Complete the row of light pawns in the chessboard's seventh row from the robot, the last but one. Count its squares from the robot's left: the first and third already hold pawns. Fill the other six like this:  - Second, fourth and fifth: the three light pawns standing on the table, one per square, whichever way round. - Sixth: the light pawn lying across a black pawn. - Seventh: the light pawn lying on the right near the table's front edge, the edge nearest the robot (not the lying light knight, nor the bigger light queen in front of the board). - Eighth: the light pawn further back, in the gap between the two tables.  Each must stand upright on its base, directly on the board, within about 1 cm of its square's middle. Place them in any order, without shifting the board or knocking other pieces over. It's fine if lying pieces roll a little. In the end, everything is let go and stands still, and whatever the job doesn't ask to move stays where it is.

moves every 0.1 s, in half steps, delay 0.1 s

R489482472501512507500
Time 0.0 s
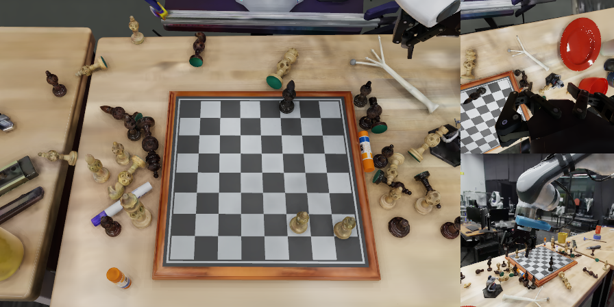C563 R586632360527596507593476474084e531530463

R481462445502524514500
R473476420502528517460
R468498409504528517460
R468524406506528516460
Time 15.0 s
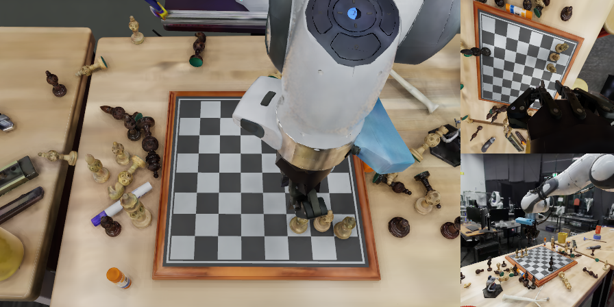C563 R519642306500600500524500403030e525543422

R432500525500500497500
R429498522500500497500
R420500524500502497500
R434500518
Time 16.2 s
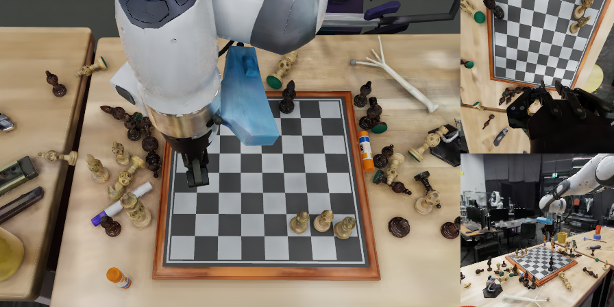C563 R484643317502600501517501401030e517541426

R430502514499500498500
R428502512499500498500
R420502514499502498500
R433504511
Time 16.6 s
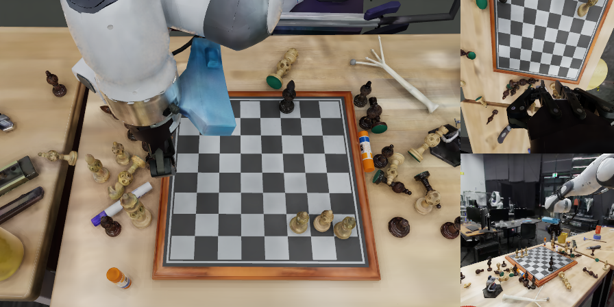C563 R472642320503600501514500401030e514541427

R428504509500500497500
R424506508
R414506508500500497500
R428506502
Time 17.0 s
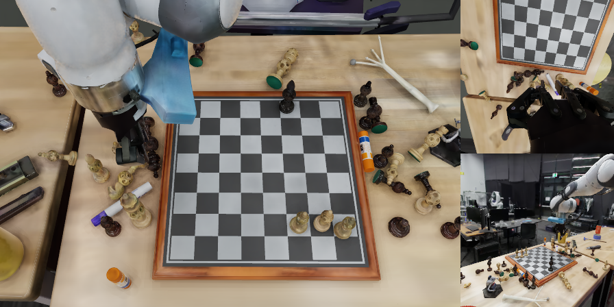C563 R461642325503600500511499401030e512541427

R423508500500500497500
R421508500
R411508501502500496500
R422508499
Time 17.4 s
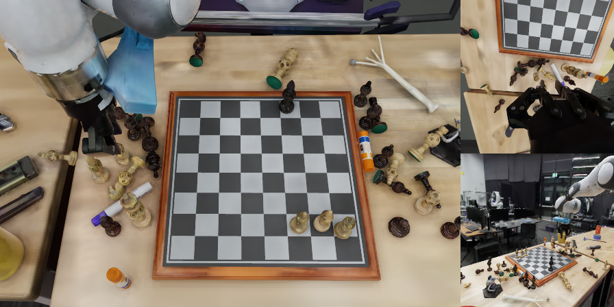C563 R450642328504600499509499400030e508542427

R419508499503500497500
R416510499
R408512501503500497500
R424512498
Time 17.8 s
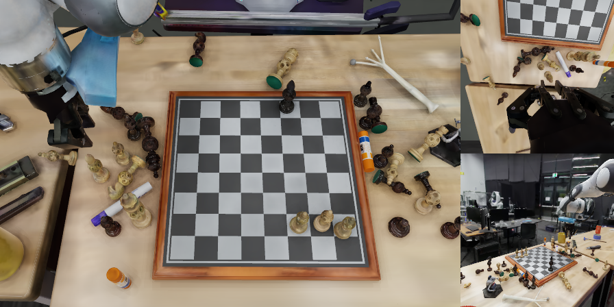C563 R438643332504600499506499400030e505544425

R421522497502500496500
R419532499
R415540500503500497500
R425538496
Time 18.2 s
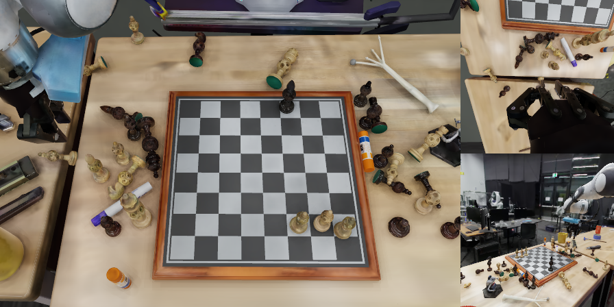C563 R427645335505600499503499400030e500547423

R438544493
R454546487503498497500
R463546485
R466544485
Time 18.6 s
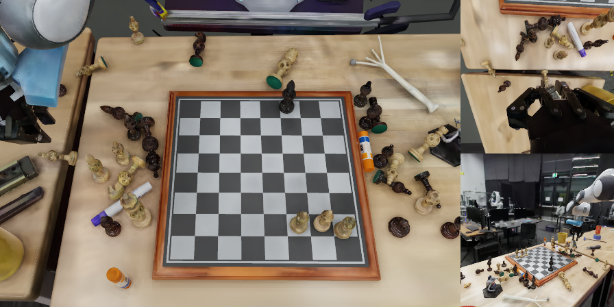C563 R420651337506600500501500400030e496551420

R468538485
R471532485
R473528484
R474526483497496500500
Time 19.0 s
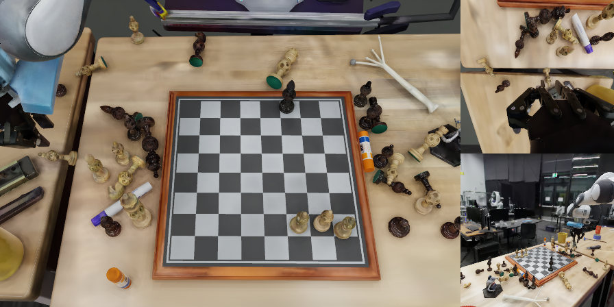C563 R418655337507600501501501400030e494553419

R473526481
R473526481
R476524481
R480520480
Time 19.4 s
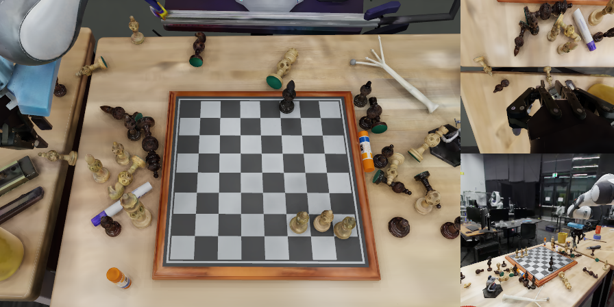C563 R416657338507600500501500400030e493554418

R483516480
R484512479
R486512481
R487512482
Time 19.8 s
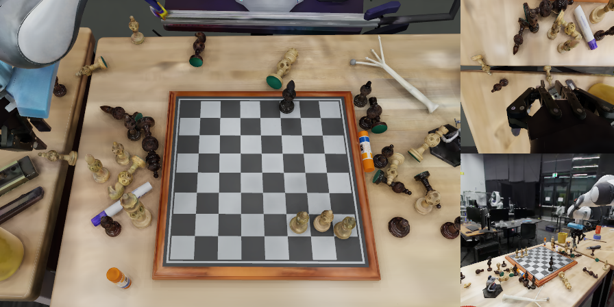C563 R415658337507600500502500400030e492555417

R491510487
R493506492
hold
hold
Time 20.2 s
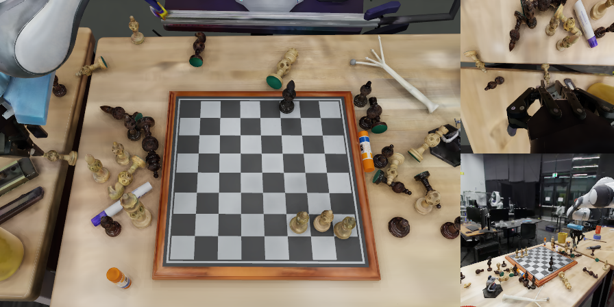C563 R414659335507600500503500400030e491557416

R504496502
R505496503
R505498503
R505498503
R505498503
R505498503
R505498503
R507498505
R505498503
R505498503
R505498503
R504498505
R504498505
R504498505
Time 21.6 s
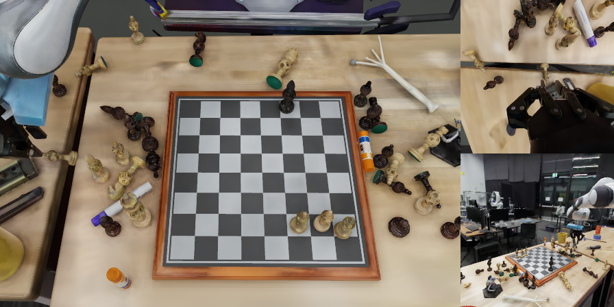C563 R414659335507600500503499400030e491557416

R503498503
hold
hold
hold
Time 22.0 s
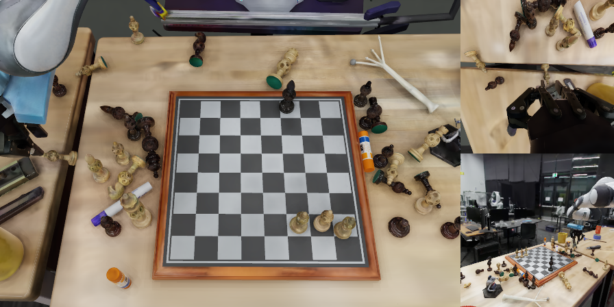C563 R414659335507600500503500400030e491557416

hold
R500516500502494493500
R502530499502484485500
R500544497503478479500
R491554489502472475500
R487566485501480483500
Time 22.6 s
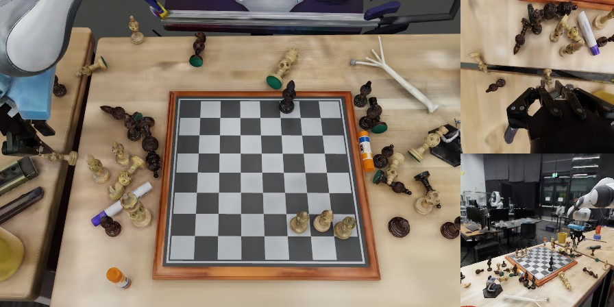C563 R417662338517599502511501401030e489559416

R484572482499486490500
R486562481500492497500
R489544481
R486526481
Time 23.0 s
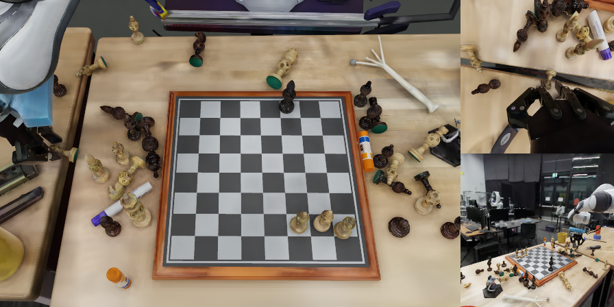C563 R418670338522597504516501401030e485564414

R483516480
R481512482
R481514482
R483516483
R483516483
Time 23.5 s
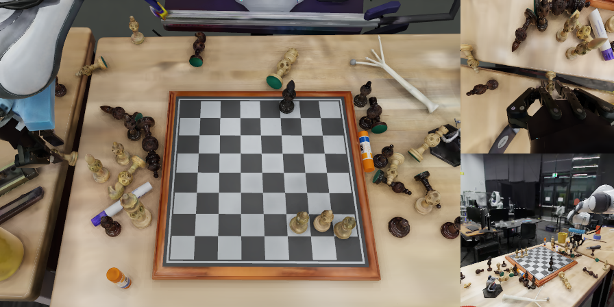C563 R417670337522598504516501401030e485565413

R484516485
R488512489
R490508495498500501469
R493502498498500501469
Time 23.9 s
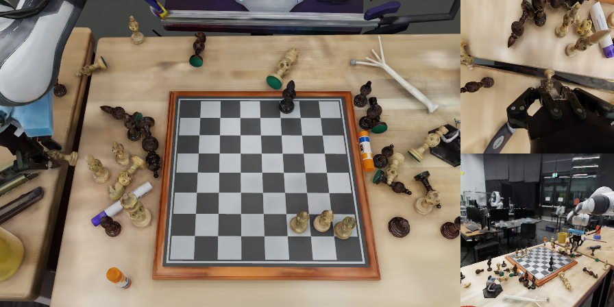C563 R416672335521598504517500401028e484567412

R497500503500500500472
R498500504501500502478
R498500504501500502478
R498500504501500502478
R498500504
R498500504
R498500504
R498500504
R495492504
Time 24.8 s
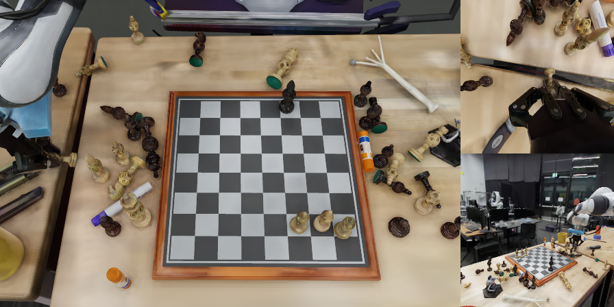C563 R416672335521598503517500401021e484567412

R493484504
R491436502498502515490
R491392502495500531490
R513352497495500536490
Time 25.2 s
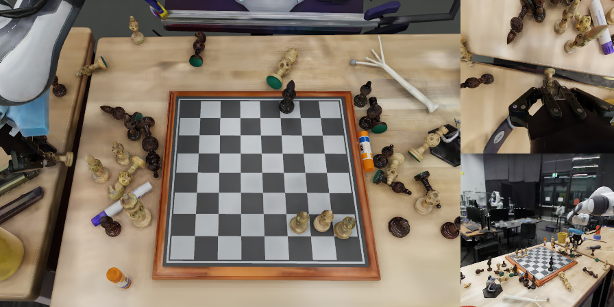C563 R413669334516599502517499402021e486564413

R533324495496502538490
R548364503498504523490
R547418515499504511490
R534470521
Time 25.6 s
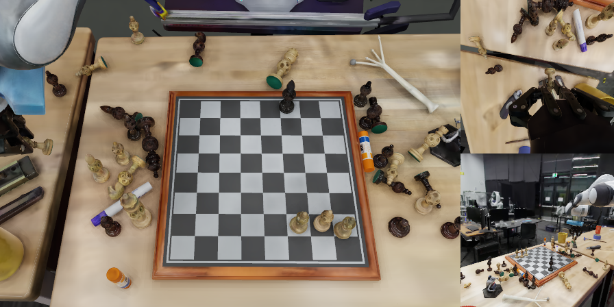C563 R415646330500600499518499402021e494555416

R520500523
R516506518
R516500512
R518494508
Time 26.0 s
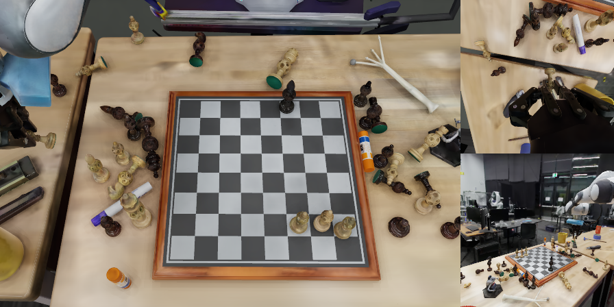C563 R415648333500600500517500401021e496552418

R517488504
R513488499
R507492499
hold
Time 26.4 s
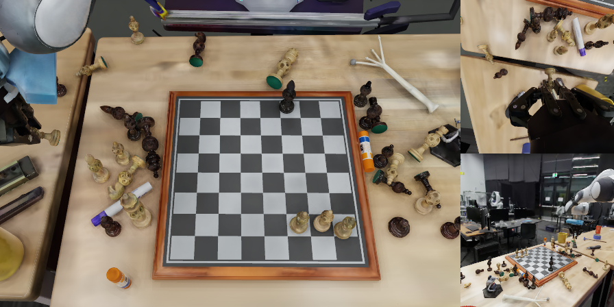C563 R418646333499600500517500401021e497551419

R497504500
R496506498
R496504498
R495504497
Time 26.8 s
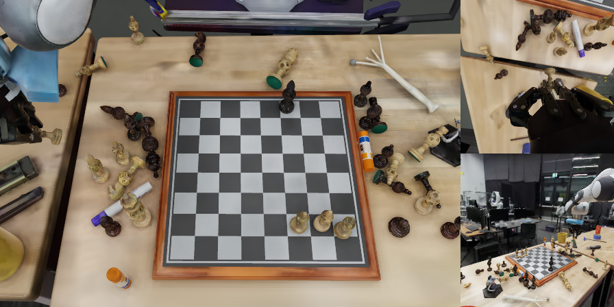C563 R418646334500600500517500401021e497551420

R495502497
R495502497
R495502497
R495502497
R496502495
R497502497
R497502497
R497500497
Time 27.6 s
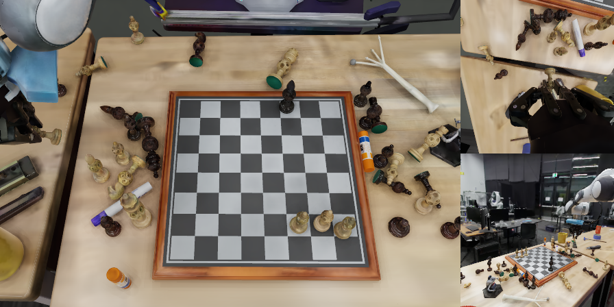C563 R418647334500600500516500401021e497551420

R497500497
R497498497
hold
hold
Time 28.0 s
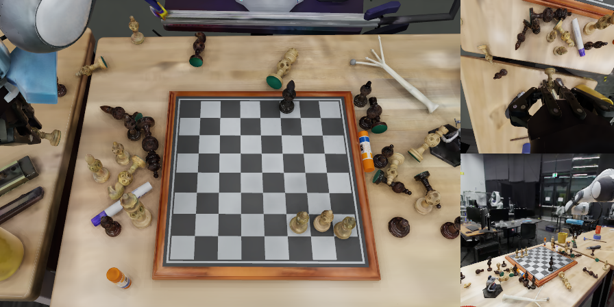C563 R417646333499600500517500401021e497551420

hold
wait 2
R532470485497494508490
R563440469495490518490
R592410454490486528490
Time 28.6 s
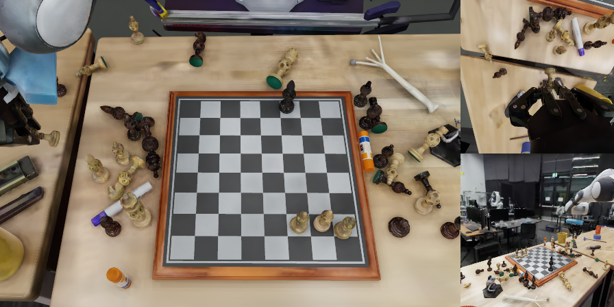C563 R418645331496600499519500402021e499550420

R618392453488486532490
R630390458488488532490
R631396468488488532490
R621428474490490528490
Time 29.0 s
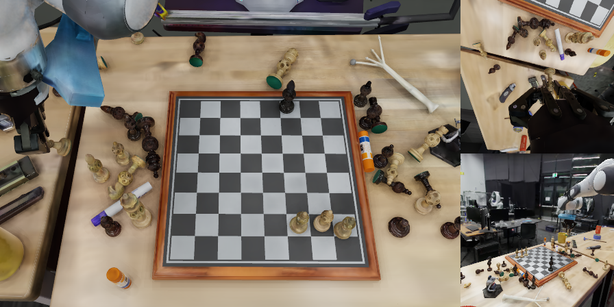C563 R433628319479598494527500404021e508544425

R609458479490490525490
R602482480491492524490
R571498494495494515490
R570516492495494515490
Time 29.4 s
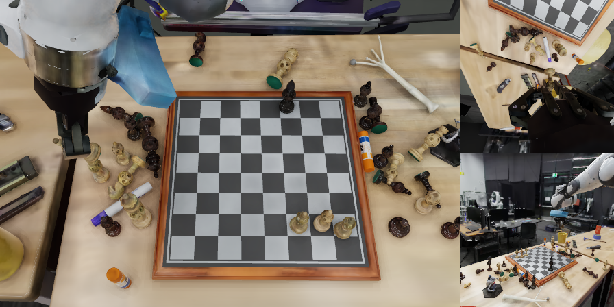C563 R448622313467594489532501405021e515540429

R567528489495494515490
R578538483493494519490
R567532489493494514490
R569538488493494514490
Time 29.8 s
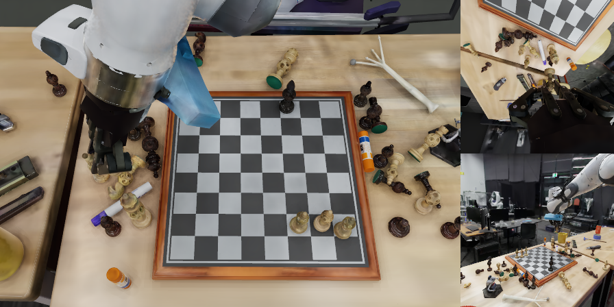C563 R457626309458590486535502406021e517539429

R565546486495494515490
R566554482495494518490
R556548485495494512490
R556556483495494512490
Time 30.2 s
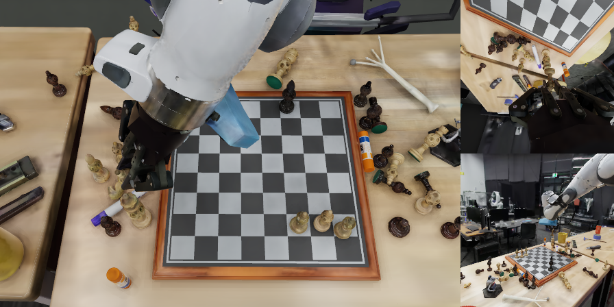C563 R465632305451586483538504408021e520540427

R554560482495494515490
R558568478496494520490
R549556486496494514490
R539564490497496508490
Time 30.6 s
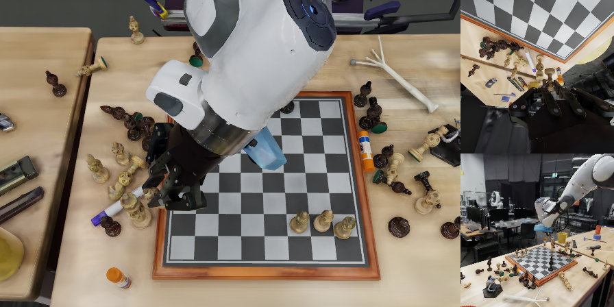C563 R473641301444581481541507409021e522542423

R523564496497498505490
R513564499
R511560501497498503490
R511552501
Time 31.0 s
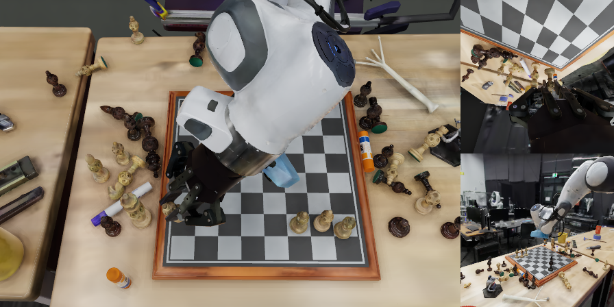C563 R476649300442579480541507409021e524545418

R510534505
R508526506
R504522507
R504522507
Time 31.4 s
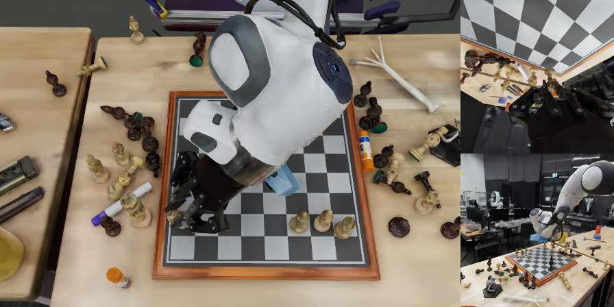C563 R477654299442579479542507409021e524547416

R504524507
R505522509
R505522509
R505522509
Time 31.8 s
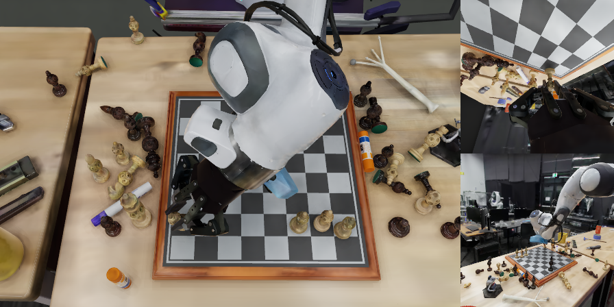C563 R476657299442579479542507409021e524548415

R505516509
R505512509
R505506509
R504502507
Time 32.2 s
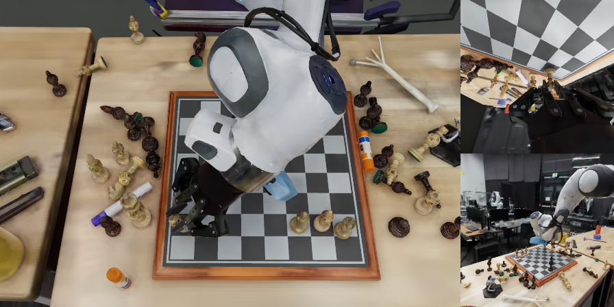C563 R477659299442579479542507409021e525549414

R505502509
R504500507
R504498507
R502498506
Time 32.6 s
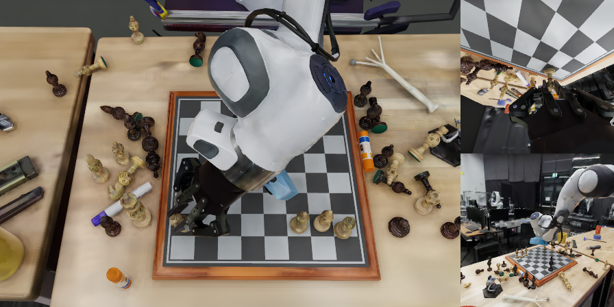C563 R477659300442578478542506409021e525549414

R502498506
R502498506
R501498504
R501498504
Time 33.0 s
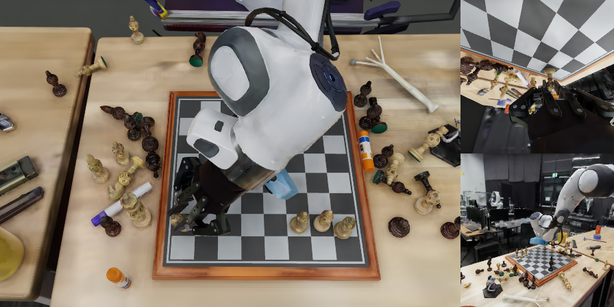C563 R477659300442578478542506410021e525548414

hold
hold
hold
hold
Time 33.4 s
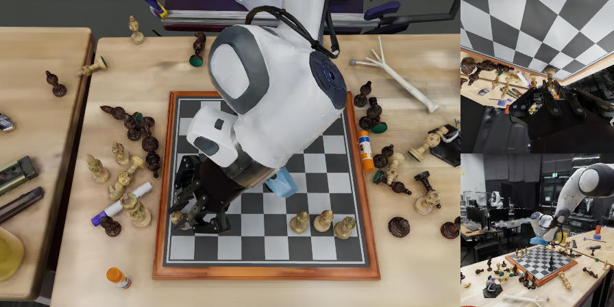C563 R477659301442579478542506409021e525548414

hold
R500498497500500503514
R500498497500500503510
R500500497501500502510
hold
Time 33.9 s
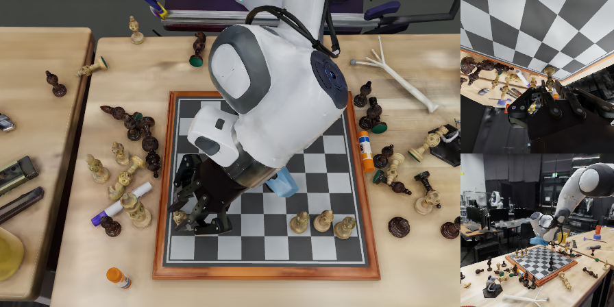C563 R477659300442578478542506410031e525548415

hold
hold
hold
hold
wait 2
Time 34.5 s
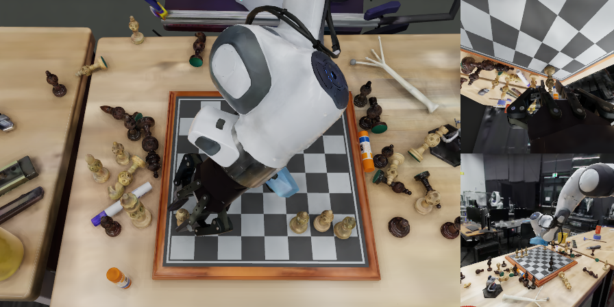C563 R477659301442578478542507410031e525548415

hold
R500492497
R503486497
R500442506501500492500
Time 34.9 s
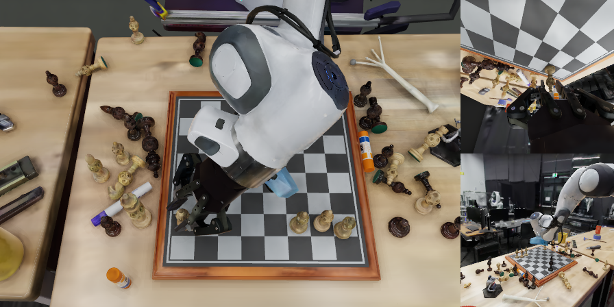C563 R477658300441578479542507409031e525547416

R498398513502500485500
R480402538503498476500
R465420563503498470500
R452454585504498468500
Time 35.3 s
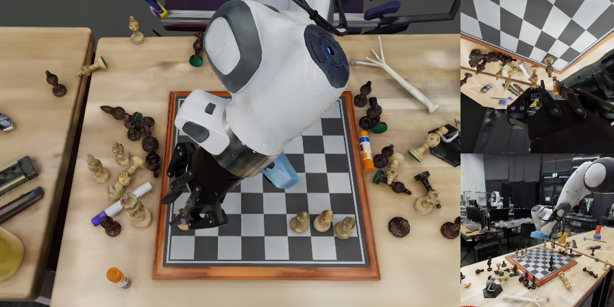C563 R475646302447583480541504409031e523544421

R464484577503498473500
R468504576503496473500
R471514576501494470500
R465520581501496467500
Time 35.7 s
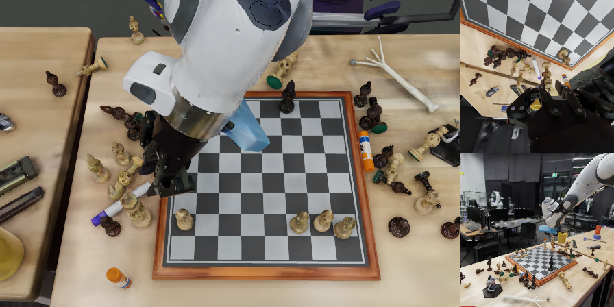C563 R467644312459590484541502409031e519539428

R468514567499496474500
R465510570499496474500
R467510571498496473500
R462512578498496470500
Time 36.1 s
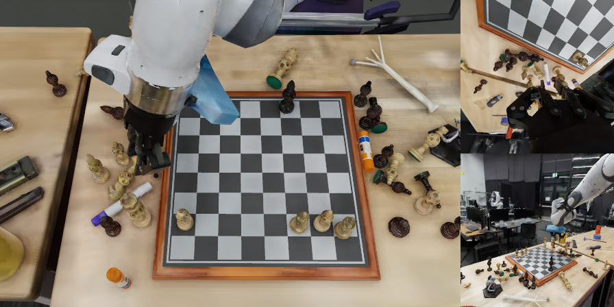C563 R461647322472595486541499409031e516538433

R466508564497498476500
R464508568497498476500
R464508571499498474500
R459512581501498470500
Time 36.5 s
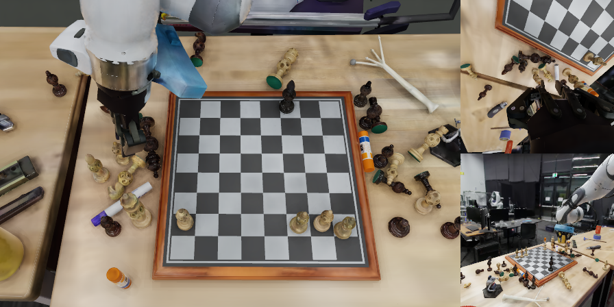C563 R454649331484598486541494409031e514537436

R466506567500500476500
R461506568500500476500
R460508572500500476500
R452510579502500472500
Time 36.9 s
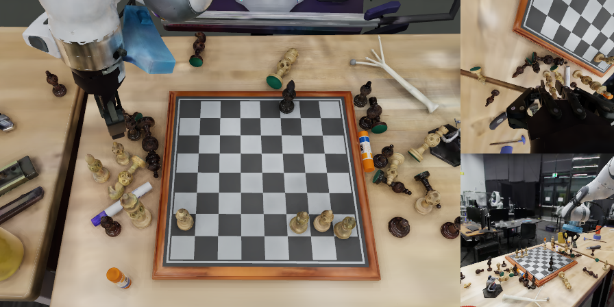C563 R449652341498599488540490409031e511536438

R456506565500500479500
R452504563502502477500
R450508562500502476500
R443512568502502472500
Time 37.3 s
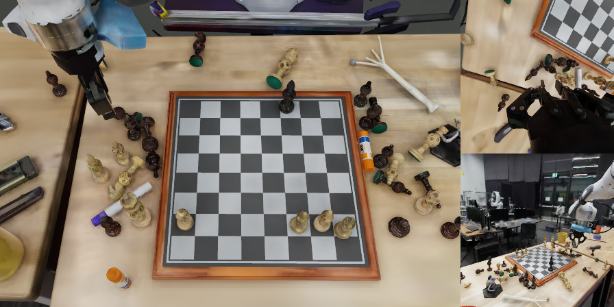C563 R443653352510599490539487409031e508536439

R445512553502502477500
R438516554502502477500
R438520554503500476500
R433522563503500473500
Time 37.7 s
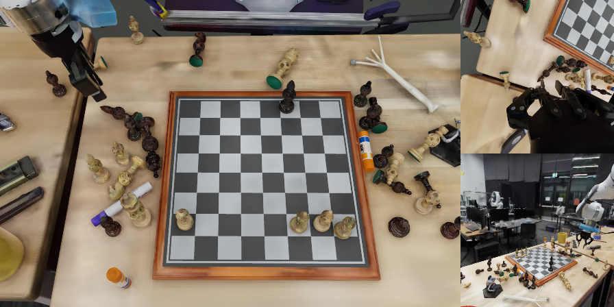C563 R437654362523597492537483409031e504538438

R440520550503502479500
R437520552503502479500
R437520555503502476500
R433520561503502473500
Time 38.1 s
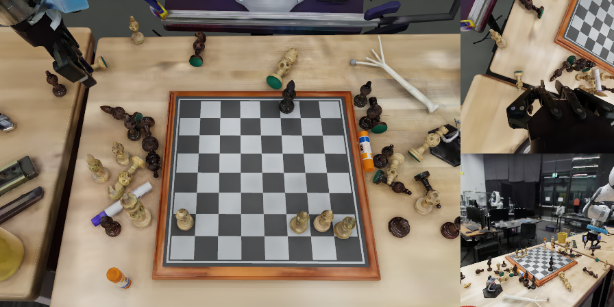C563 R431656372536593494535481408031e497541436

R436520551503504479500
R439520545503504482500
R445520537502502485500
R451516532502502485500
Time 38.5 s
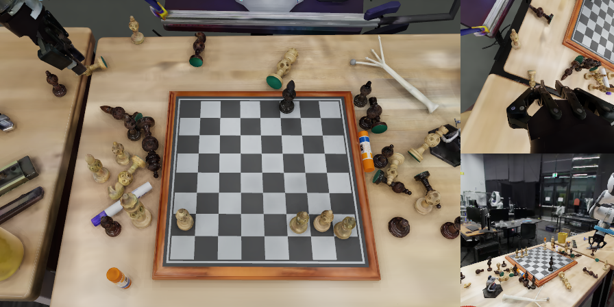C563 R425658380546589496532479408031e490546434

R456514528502502487500
R459514526501502489500
R463512522501502492500
R465512517500502494500
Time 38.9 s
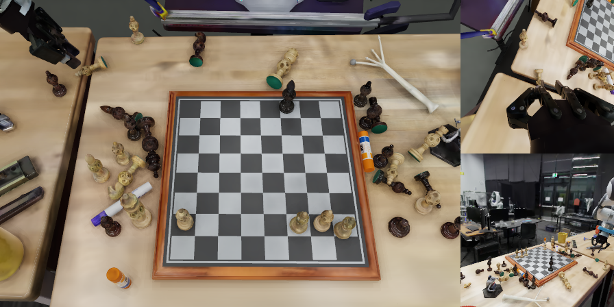C563 R421659384552585497531477408031e485549432

R468510518500504494500
R469510516500504494500
R470510518500504494500
R472510514
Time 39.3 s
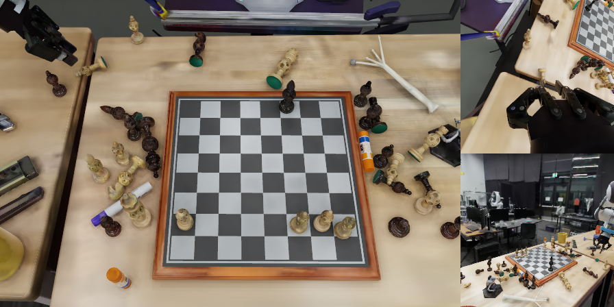C563 R420659387555584497531477408031e482551432

R474510510
R478508506
R480508504
R483506504
